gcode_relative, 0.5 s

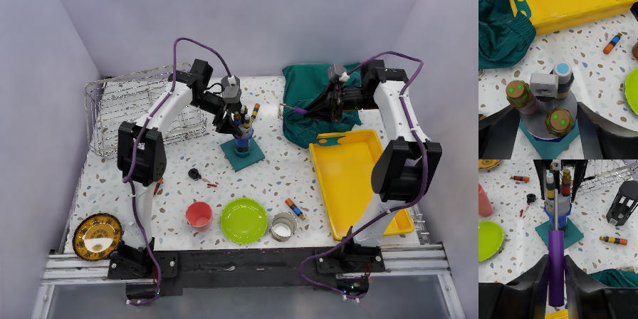R 366 -181 263, 12 97 -21, 99 -13 -1, 17. L 389 2 177, -23 -90 -37, -97 24 1, 60. Camera -178 23 961, 49 -1 -87, -3 -100 0

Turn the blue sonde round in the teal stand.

T1 G91 G1 X0.0 Y0.0 Z0.0 A0.0 B0.0 C0.0 S0.0
T2 G91 G1 X-0.4 Y-0.1 Z0.4 A-0.2 B-0.3 C0.1 S19.3
